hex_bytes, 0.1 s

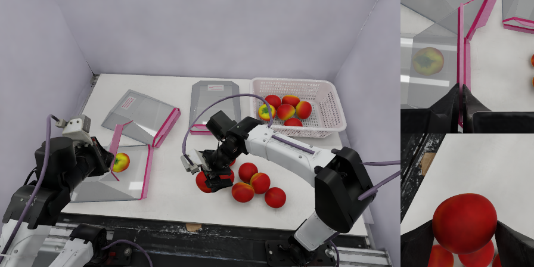R 6 718 322, -58 77 -26, -42 -1 91, 72. L -276 605 351, 15 50 86, 97 -26 -2, 3. Camera 838, -2 82 57, 100 3 0

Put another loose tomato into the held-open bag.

82984A82C7DA83381F9E9802800803800800800FFF
